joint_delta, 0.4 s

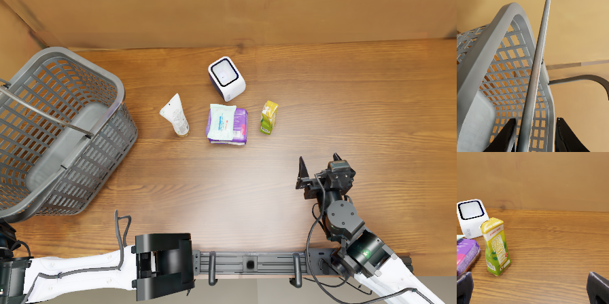R joints 40 25 11 -2 35 10, 247 -169 197, 98 9 -17, 9 -100 0, 85. L joints 97 62 57 -21 57 -55, 112 558 329, 79 57 -24, 32 -3 95, 26. Camera 28 35 899, 33 3 -94, -1 -100 -4

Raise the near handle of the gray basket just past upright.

R500500500500500500501 L448502559471442612499
